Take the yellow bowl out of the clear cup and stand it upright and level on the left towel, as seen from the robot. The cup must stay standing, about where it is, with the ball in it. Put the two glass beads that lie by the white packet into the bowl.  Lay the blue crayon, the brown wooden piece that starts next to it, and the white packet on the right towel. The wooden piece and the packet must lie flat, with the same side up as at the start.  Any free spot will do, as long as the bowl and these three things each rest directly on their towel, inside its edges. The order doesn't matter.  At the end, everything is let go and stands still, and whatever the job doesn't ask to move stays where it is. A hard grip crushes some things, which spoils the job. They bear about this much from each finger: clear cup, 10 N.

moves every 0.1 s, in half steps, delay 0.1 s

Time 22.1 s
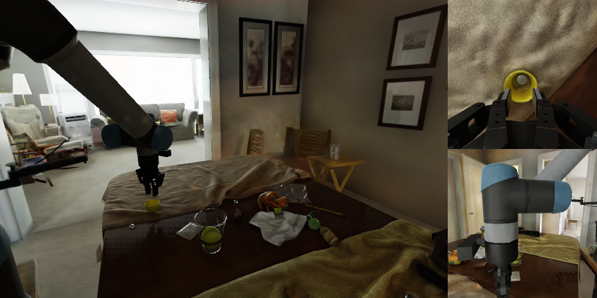C515 R427597447500600500588500453030

R478522456500460500500
R471530441500444500500
R463534428500432500500
R458538416500422500500
R455540408500418500500
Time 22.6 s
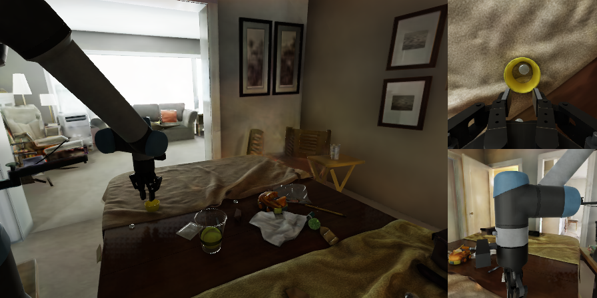C515 R424601441500600500596500473030

R453540407500416500500
R455538408500420500500
R458534416500426500500
R463528428500438500500
R471520444500452500500
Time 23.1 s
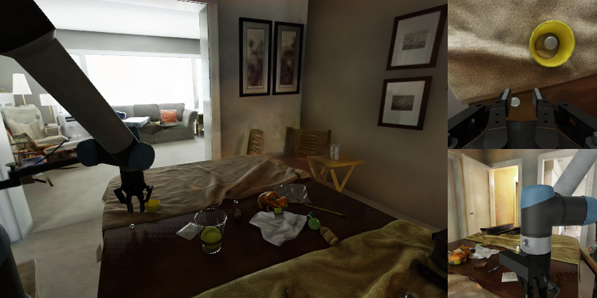C515 R418606428500600500599500514030

R480514462500468500500
R487508477500482500500
R492506486500490500500
R495504494
R496502495
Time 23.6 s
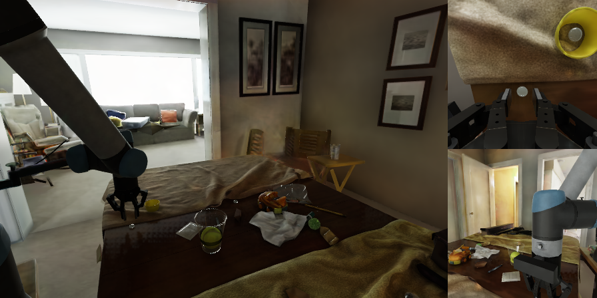C515 R415608422500600500596500530030

R498502497
R498502497
hold
hold
hold
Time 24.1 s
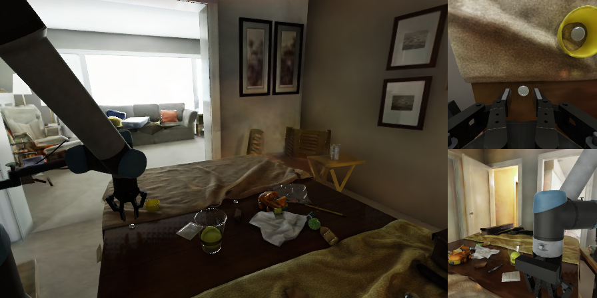C515 R415608422500600500595500531030

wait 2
R501514502
R505540503
R507552502
R506548501
R504536499
R503522500
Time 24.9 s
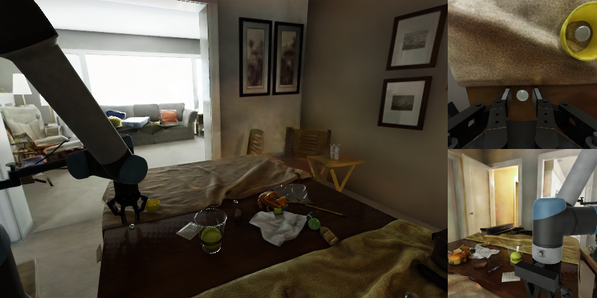C515 R415613422500600500595500531030

R502512499
R502508499
R502504499
hold
hold
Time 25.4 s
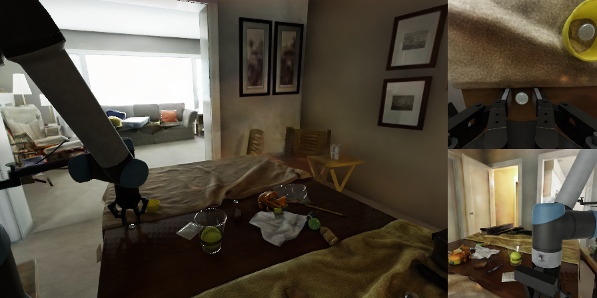C515 R415615422500600500595500531030

hold
hold
R500498500500500500470
R500498500500500500470
R500498500500500500470
hold
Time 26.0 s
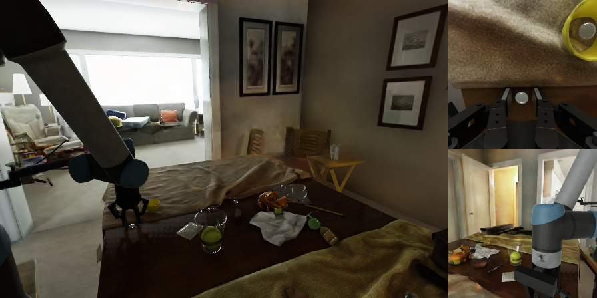C515 R416615422500600500595500531023

R500484500500500500484
R501470502500500500483
R515448534502500499483
R531430567
R545416597
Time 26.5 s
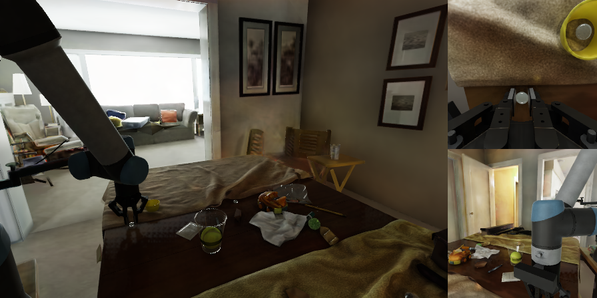C515 R416612423500600500595500531017

R555408617
R558402627
R562400632
R546424602
R531448570
